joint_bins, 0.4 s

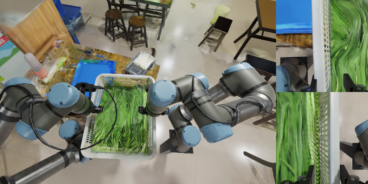R joints 24 -55 -103 -114 84 114, 65 -116 1095, 13 0 -99, 0 -100 0, 44. L joints -132 -44 -109 -110 98 -42, 63 182 1095, 20 0 -98, 0 -100 0, 44. Camera -162 -49 1755, 47 1 -88, 5 -100 1

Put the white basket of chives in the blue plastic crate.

102 121 142 124 127 102 12 153 119 140 127 124 153 13
